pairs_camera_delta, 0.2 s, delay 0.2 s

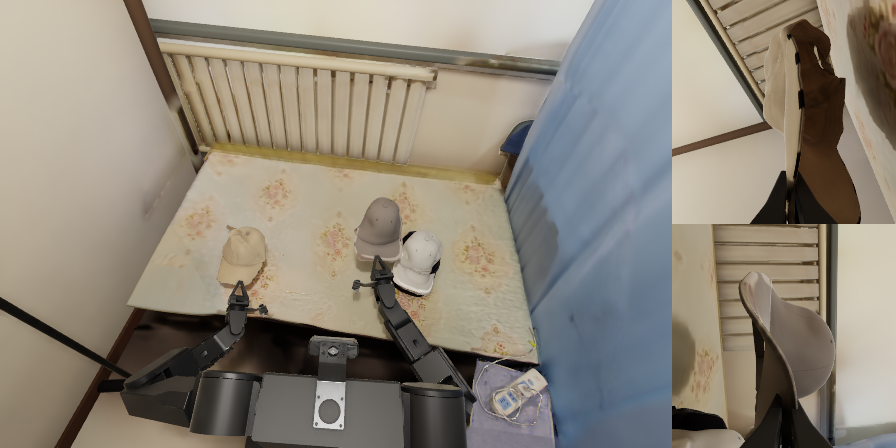R 146 124 1203, -14 -86 50, 3 -51 -86, 4. L -349 219 1231, -4 -86 51, -39 49 78, 4. Camera 1204, 2 -62 -79

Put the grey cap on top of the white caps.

R: position x=+50 y=+13 z=-17 rotation rx=-0.8 ry=+3.5 rz=+3.8 grip=-4 | L: position x=+0 y=+0 z=+0 grip=-4
